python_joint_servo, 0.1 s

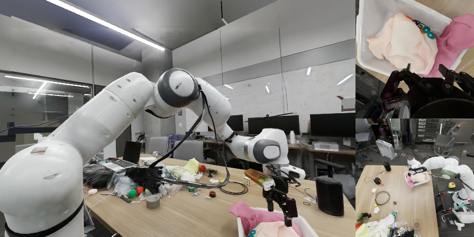R joints -21 46 -14 -88 10 131 14, 587 -377 130, -3 0 -100, 80 60 -2, 84. Camera -87 -398 519, 81 58 3, 58 -81 -5
arm.servo_j([-0.365, 0.795, -0.249, -1.533, 0.178, 2.279, 0.251])
arm.gripper.move(0.084)

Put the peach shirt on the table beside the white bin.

arm.servo_j([-0.384, 0.854, -0.227, -1.518, 0.198, 2.347, 0.220])
